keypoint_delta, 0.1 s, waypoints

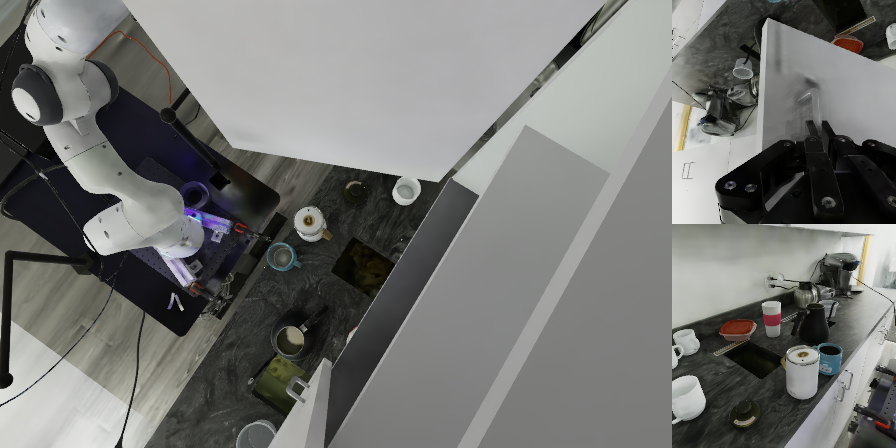R -185 722 349, 21 64 -74, 96 0 28, 9. Camera 1327, -1 99 16, 100 1 0

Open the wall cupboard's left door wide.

R497503500473500492526500507
